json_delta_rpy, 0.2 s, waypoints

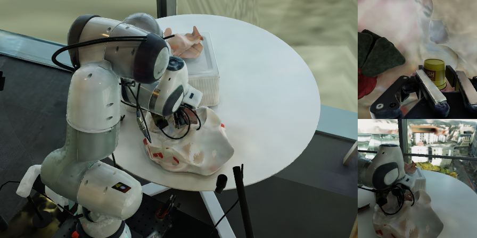R 497 49 59, 15 2 -99, 63 77 11, 41. Camera -307 -410 1200, 55 31 -77, 50 -87 1

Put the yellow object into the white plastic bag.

{"arm": {"position": {"x": 15.5, "y": 1.0, "z": -9.9}, "rotation": {"roll": 0.7, "pitch": -1.0, "yaw": 0.6}, "grip": 0.02}}
